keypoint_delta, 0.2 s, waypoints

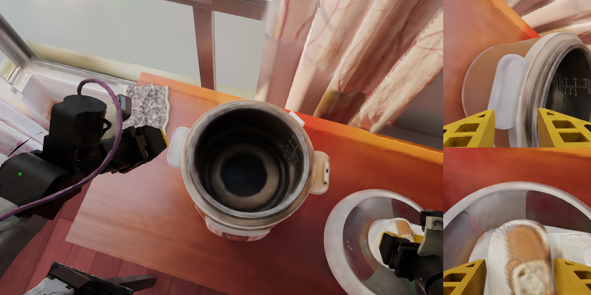R 362 653 52, 6 78 63, 99 1 -11, 49. L -127 577 225, 57 69 45, 73 -67 10, 29. Camera 833, 0 94 35, 100 0 0

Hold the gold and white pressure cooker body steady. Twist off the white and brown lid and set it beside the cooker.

R518530513529468527444467542 L523479507483518498480498517
